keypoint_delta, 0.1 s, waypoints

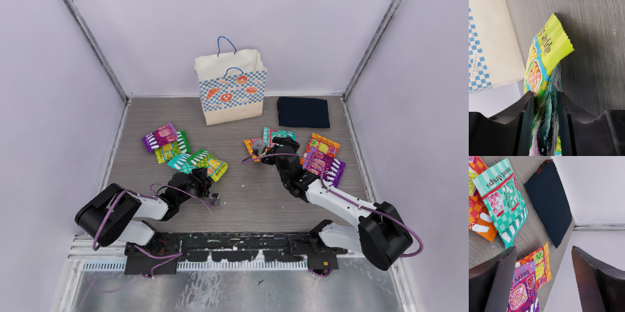R 174 791 502, -12 35 93, 39 -84 37, 60. L -137 906 444, 62 43 65, -20 89 -40, 25. Camera 972, -2 87 50, 100 2 0

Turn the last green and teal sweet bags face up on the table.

R501501500500495502496502499 L498503500502478514492522493
